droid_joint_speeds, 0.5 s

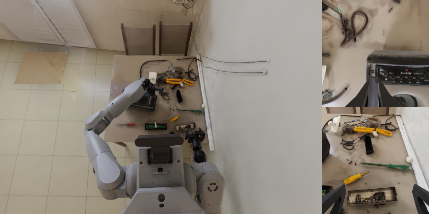R joints 57 -4 -6 146 -6 -23 0, 297 -247 247, 92 1 -40, 1 -100 0, 89. L joints 53 31 -67 -84 -14 31 75, 613 40 176, 1 -26 -97, -98 21 -7, 12. Camera 72 9 1413, 33 -2 -95, -2 -100 1

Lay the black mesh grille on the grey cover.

[0.00, 0.00, 0.00, 0.00, 0.00, 0.00, 0.00, 0.01, -0.04, -0.02, 0.02, 0.05, 0.02, -0.05, -0.05, 1.00]
